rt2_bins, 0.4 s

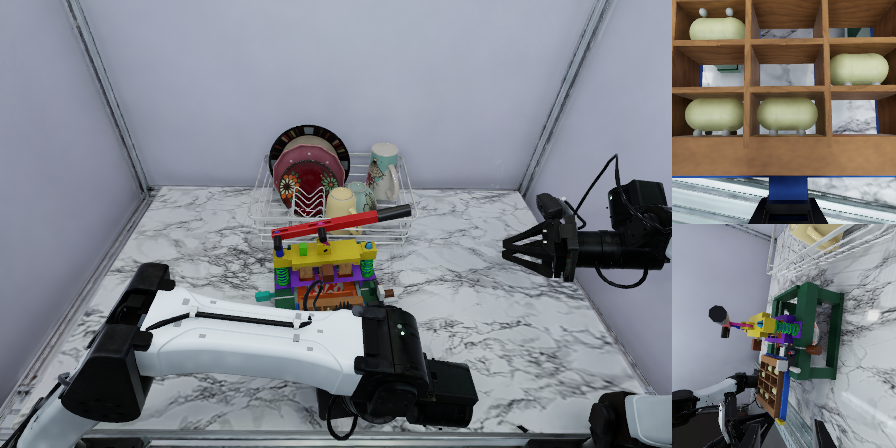R 257 -293 229, 34 88 -32, 16 -39 -91, 29. L 78 -12 118, 48 14 -87, 16 -98 -7, 22. Camera -186 11 652, 77 -1 -64, 0 -100 2

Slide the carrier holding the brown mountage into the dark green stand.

0 128 128 128 128 128 128 173 126 130 124 118 127 127 255
